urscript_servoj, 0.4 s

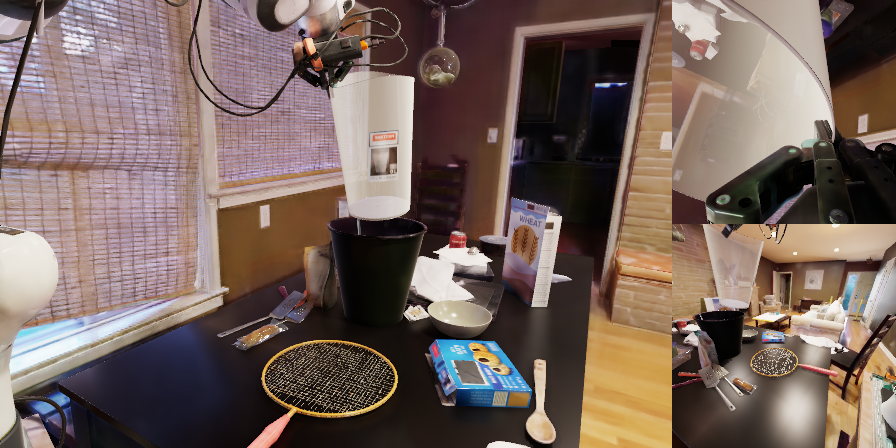R joints 45 5 -42 -88 31 131 -57, 722 125 617, 61 38 -69, -68 70 -22, 4. Camera 1 -597 529, 70 68 -22, 70 -72 1
servoj([0.7774, 0.0865, -0.7295, -1.5388, 0.5457, 2.2850, -0.9984])
rq_move(244)

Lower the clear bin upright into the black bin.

servoj([0.7299, 0.2993, -0.7116, -1.3605, 0.6412, 2.2723, -0.9589])
rq_move(255)
